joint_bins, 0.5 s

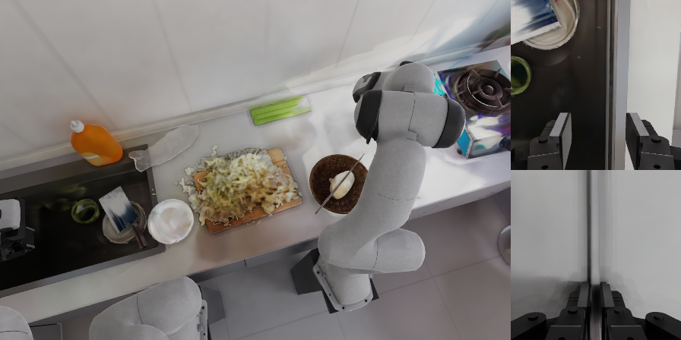R joints -21 34 -14 -116 16 149 -90, 477 -630 216, 0 0 -100, -3 -100 0, 6. L joints 9 -35 33 -143 20 111 74, 270 560 520, 0 0 -100, -100 0 0, 36. Camera -44 32 1372, 36 -11 -93, -28 -96 0

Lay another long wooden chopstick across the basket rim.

128 127 128 128 128 127 129 0 128 128 128 128 128 128 128 109
